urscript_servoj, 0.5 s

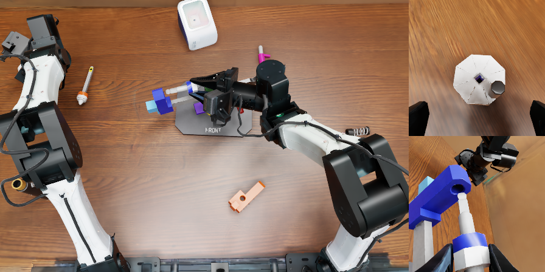R joints 22 111 58 36 -48 -64, 406 56 172, 31 93 -17, 63 -7 77, 29. L joints 16 137 107 -28 -33 -41, 530 492 64, 29 65 -70, 91 -41 -1, 84. Camera 49 44 896, 31 -1 -95, -2 -100 0
servoj([0.3827, 1.9327, 1.0206, 0.6264, -0.8392, -1.1239]) # right
rq_move(181) # right
servoj([0.2825, 2.3849, 1.8745, -0.4848, -0.5827, -0.7074]) # left
rq_move(37) # left

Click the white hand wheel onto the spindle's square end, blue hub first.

servoj([0.3744, 1.9287, 1.0981, 0.4435, -0.8917, -1.2425]) # right
rq_move(255) # right
rq_move(36) # left
